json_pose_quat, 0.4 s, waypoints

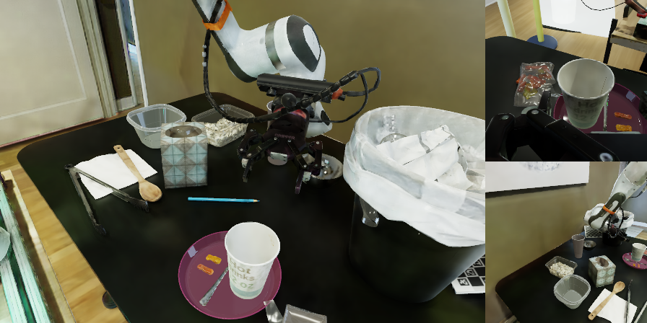R 437 -230 170, -77 -46 -45, -50 86 -1, 88. Camera 119 -501 492, 57 61 -55, 75 -66 4
{"arm": {"position": [0.437, -0.230, 0.170], "rotation": [0.507, 0.218, -0.822, 0.143], "gripper": 0.088}}

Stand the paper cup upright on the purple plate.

{"arm": {"position": [0.436, -0.227, 0.173], "rotation": [0.506, 0.222, -0.823, 0.135]}}
